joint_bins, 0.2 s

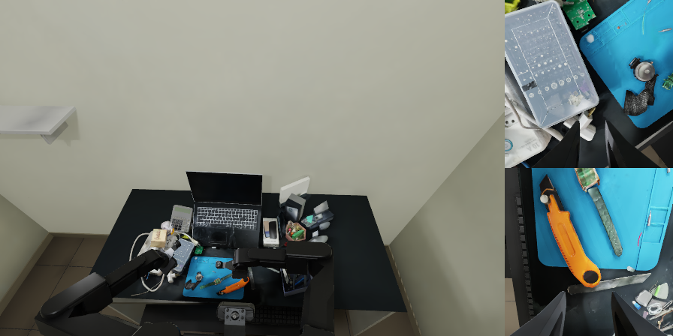R joints -68 14 98 -94 -65 9 72, 353 43 119, 0 12 -99, 100 5 1, 38. L joints 55 -73 -82 102 72 -5 -47, 378 354 132, 27 -21 -94, -60 -80 1, 21. Camera -55 -61 1257, 69 5 -72, 5 -100 -2

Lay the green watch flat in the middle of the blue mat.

done
